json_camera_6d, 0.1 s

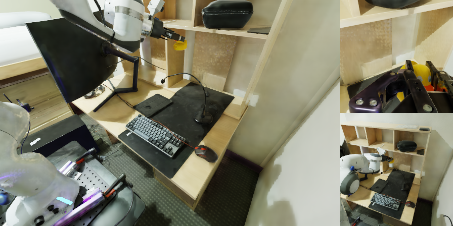R 56 -374 692, 87 4 48, 36 60 -71, 25. Camera 625, -2 -76 -64
{"arm": {"position": [0.056, -0.374, 0.692], "rotation": [0.322, -0.799, -0.508, 0.365, 0.600, -0.712], "gripper": 0.025}}

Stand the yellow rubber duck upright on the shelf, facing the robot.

{"arm": {"position": [0.034, -0.449, 0.701], "rotation": [0.300, -0.829, -0.471, 0.475, 0.558, -0.680], "gripper": 0.000}}
